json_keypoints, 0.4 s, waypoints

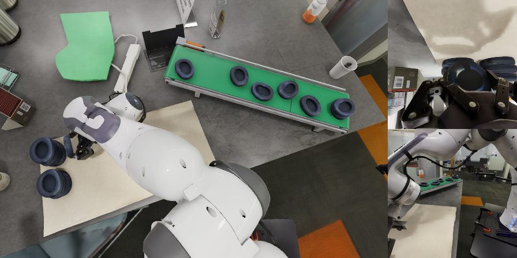R 467 586 57, -28 76 -59, -94 -33 3, 78. Camera 291 202 818, 32 -9 -94, -1 -100 9
{"arm": {"points": [501.5, 495.8, 127.4, 513.5, 602.6, 55.0, 421.3, 570.4, 58.2]}}

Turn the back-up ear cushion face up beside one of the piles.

{"arm": {"points": [505.1, 505.9, 108.7, 499.2, 607.2, 38.3, 444.3, 588.0, 39.3]}}
